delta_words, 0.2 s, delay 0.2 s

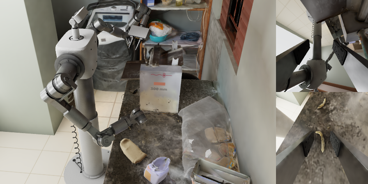R -69 1391 1595, -18 84 51, 95 1 33, 37. L -36 947 1987, -37 71 -60, 83 -3 -56, 55. Camera 1411, 0 56 83, 100 0 0

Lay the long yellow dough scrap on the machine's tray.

R left 1 down 3 away 2 tipaway 0 close 1 L tipaway 0 open 1
